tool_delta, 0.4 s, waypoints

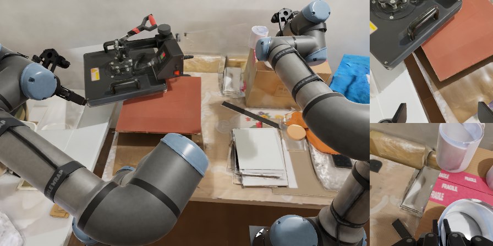R 374 615 905, -13 83 54, 96 -3 28, 9. L -380 586 583, 23 88 42, 87 0 -48, 87. Camera 968, 0 78 63, 100 0 0

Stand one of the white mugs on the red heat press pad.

R499382471501501498491 L431462523465506561500
